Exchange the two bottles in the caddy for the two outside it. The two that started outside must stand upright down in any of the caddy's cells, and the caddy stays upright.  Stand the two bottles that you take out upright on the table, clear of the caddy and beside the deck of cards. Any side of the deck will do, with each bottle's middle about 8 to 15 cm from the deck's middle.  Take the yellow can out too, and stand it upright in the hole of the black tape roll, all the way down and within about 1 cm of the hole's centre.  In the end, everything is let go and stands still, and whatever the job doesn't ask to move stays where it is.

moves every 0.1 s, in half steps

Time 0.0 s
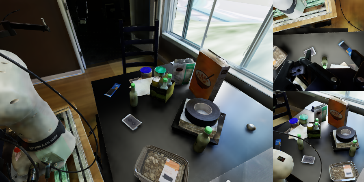C541 R445545387485598486467508594088e383479302

R523516510499508498500
R547532520501514497500
R567548529500522496500
R580556533500528496500
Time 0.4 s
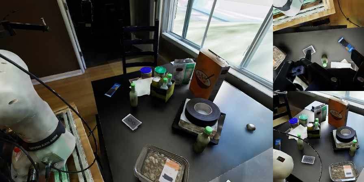C541 R451549390485598489472507596088e385478304

R585558535498530494500
R566542526498524494500
R564542526497524493500
R567540529497526493500
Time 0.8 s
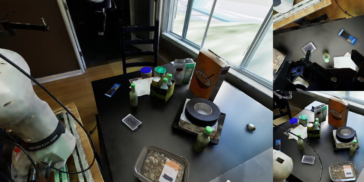C541 R460557394485598491484507599088e391475311

R575544533498530490500
R562534527497524493500
R565538528498524494495
R571540532497526493495
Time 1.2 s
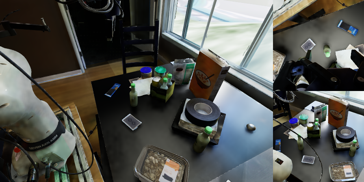C541 R469564397487599493497507600084e397473316

R579542538499528492500
R566532532498522494500
R567534534498524494500
R572538536500526494500
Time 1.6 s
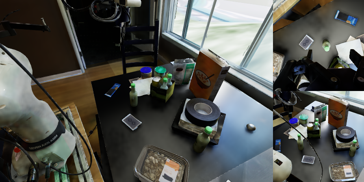C541 R478570401489599495509506599082e405472321

R580544539499528492500
R564534533498522494500
R567538534499524496500
R571540539500526494500
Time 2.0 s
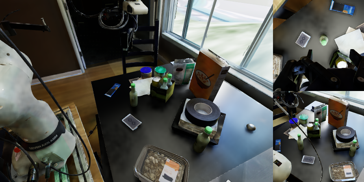C541 R487577405491599496520506598082e413472326

R581546541500528494500
R565536535500522496500
R565540535500524496495
R570544537500526496495
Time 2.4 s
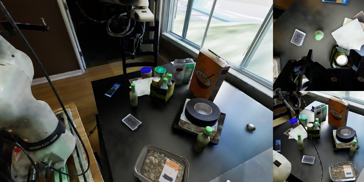C541 R495584409493600497532505595079e423473330

R578548540500530494500
R563538535500524496500
R566544536500524496500
R570548537500526496500
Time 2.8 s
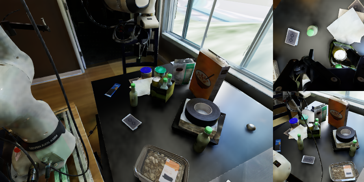C541 R504591413495600498543504590077e433475334

R577554538500528494500
R566542532500522496500
R566548530500524496500
R566548530500524496500
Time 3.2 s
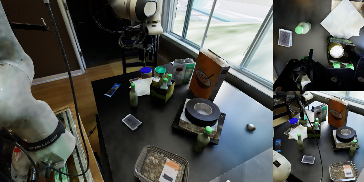C541 R510598416496600499551503586077e441478337

R563546529500524494500
R556544527500522494500
R544534526500516496500
R534528521500512496500
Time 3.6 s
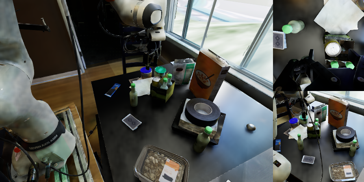C541 R517605419498600500560502580077e449482340

R528524517500510496500
R525520514499508496500
R522518513499508496500
R521518511499508496500
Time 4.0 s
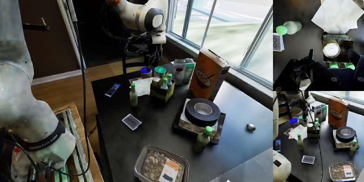C541 R519609420498600500563501578077e452484342

R521518511499506496500
R521518509499506496500
R521514509500506496500
R518508508500504496500
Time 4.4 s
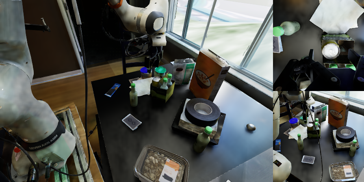C541 R520611420498600500564501577077e453486342

R517502506
R516498507
R515498505
R515498505
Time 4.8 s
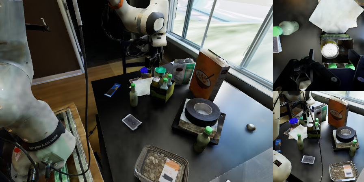C541 R521611421499600500564501576077e454486343

R510500505
R508500503
R503502503
hold
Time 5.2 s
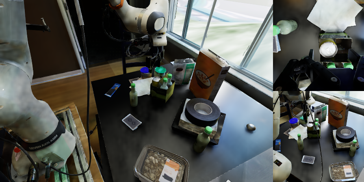C541 R522611421500600500565500576077e454486343

hold
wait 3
R509514494
R515532490
R521550487
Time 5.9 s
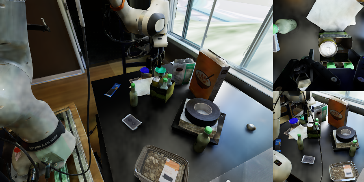C541 R523613421500600500565500576077e455487344

R523564487
R520570490
R517572495
R511562500
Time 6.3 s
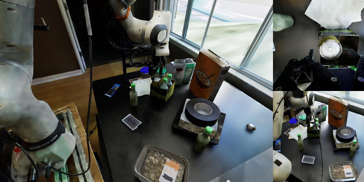C541 R526624418500600500565500576077e460491346

R506554504
R502538506
R502526506
R501514504499502498486
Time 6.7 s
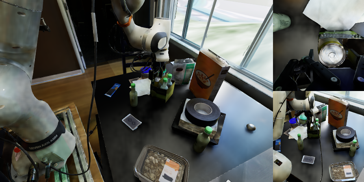C541 R526630419499600500565500576076e463494347

R503504501499502498486
R503500501500502500489
hold
hold
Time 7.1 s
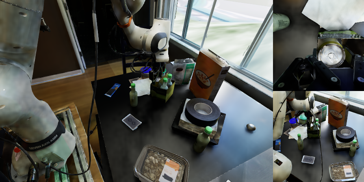C541 R527631419500600500565500576064e463495348

hold
hold
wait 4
R497500499500500500460
R497498499500500500460
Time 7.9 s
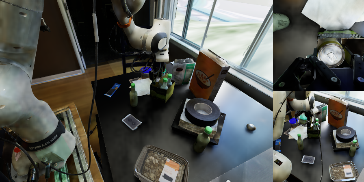C541 R527631419500600500566500576057e463495348

R497498499500500500460
R497498499500500500460
R497482499500500500460
R497464499500500500460
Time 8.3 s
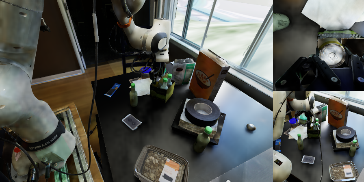C541 R527631419500600500566500576053e463495348

R497436499
R497406499
R495382498
R493368498
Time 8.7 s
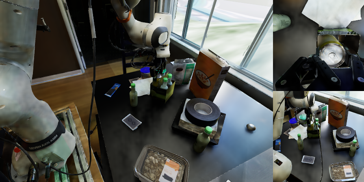C541 R528623419500600500567500574053e460492346

R492364497
R493366494
R493356492501494502490
R493344492501494502490
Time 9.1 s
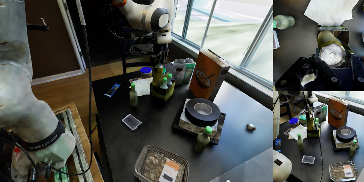C541 R528606420501600500568500574053e453486343

R493330492501494502490
R490322491501492502490
R501330476501492502490
R513342463501492502490
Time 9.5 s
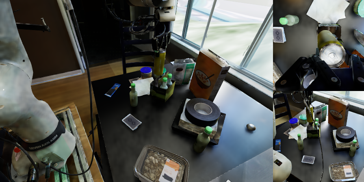C541 R529583419501600499567500574053e446481339

R531390443501494502490
R546432430501494504490
R554466423501494504490
R542484438501494504490
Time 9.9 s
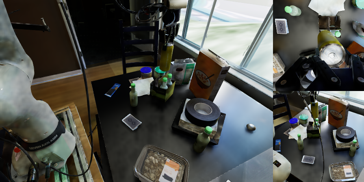C541 R536574410501600499568500574053e444479336

R541490441501494504490
R544492442501494504490
R551494437501492504490
R543494451501492504490
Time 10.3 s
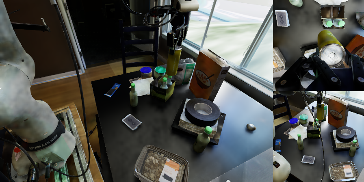C541 R543574400501600499568500574053e446479334

R547496449503494503490
R550498448503494503490
R558500441503494501490
R549498455503494501490
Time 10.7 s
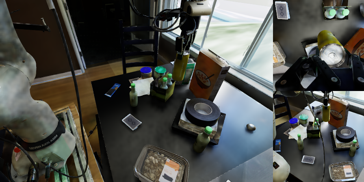C541 R550576391500600498568501574053e449480333

R555502453503494501490
R558506451504492500490
R563508443504492500490
R555504455504492500490
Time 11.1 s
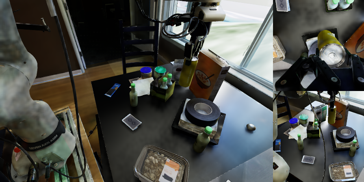C541 R557579382499600498568502574053e453482331

R557508454504494499490
R562512454504494499490
R568516448504494499490
R557512458504494499490
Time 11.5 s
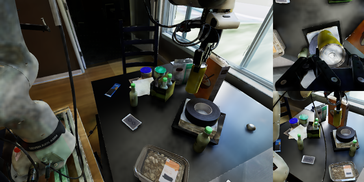C541 R564582374498600498568503573053e457484330

R559518458506492498490
R556522461505492496490
R554522464505492496490
R550520468503494497490
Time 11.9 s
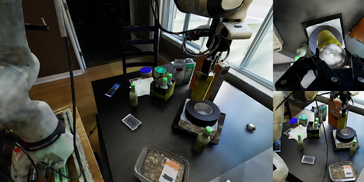C541 R570587367499600498567502574053e462487329

R542514475504494499490
R535512484503494497490
R529510493503494497490
R525510497503492497490
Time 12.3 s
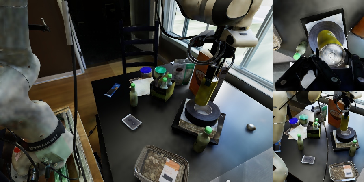C541 R573591364498600498568503574053e465489329

R522508496503492497490
R521506494503492497490
R521506494503494497490
R521506494503494497490
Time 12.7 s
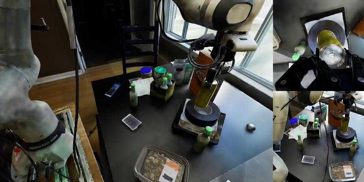C541 R574594363498600498567503574053e466491329

R519502495503494497490
R517496495503494497490
R516492498503494497490
R516488498503494497490
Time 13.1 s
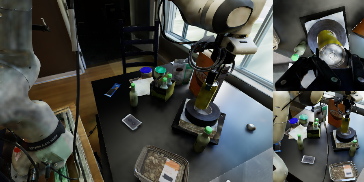C541 R574596363498600498567503574053e467491329

R514486499502494495490
R513488499503494497490
R506494500
hold
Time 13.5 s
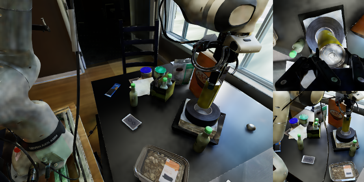C541 R576594362500600499565501576053e467491329

hold
R497500503
hold
hold
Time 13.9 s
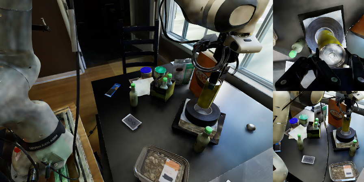C541 R576594362500600500565501576053e467491329

hold
R501508497
R502514495
R504518494
R504520494
R503522492
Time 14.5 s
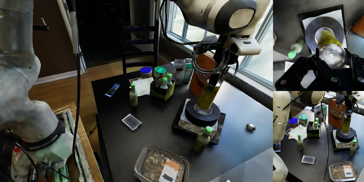C541 R577596362500600500565500576053e468492329

R504520494
R502528495
R500536496
R500544496
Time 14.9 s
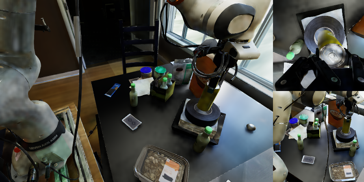C541 R577600362500600500565500576053e469493329

R498548494
R495544493
R494532491
R494524491
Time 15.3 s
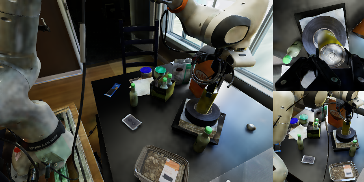C541 R578606362499600501565500576053e471495329

R494520491
R494520491
R494522491
R494520491
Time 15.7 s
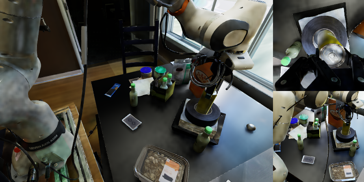C541 R578608362499600501565500576053e472496329

R494520491
R494520491
R494514490
R494510490
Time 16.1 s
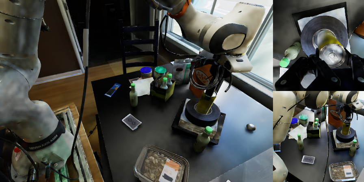C541 R578610362499600501565500576053e473497329

R494506490
R494504491
R494504491
R493504492
R493504492
R493504492
R493502492
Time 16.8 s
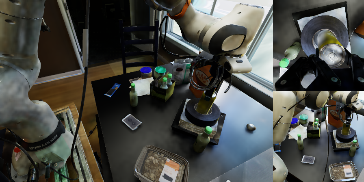C541 R578610362500600501565499576053e473497329

R493502492
R493502492
R495502493
R496500495
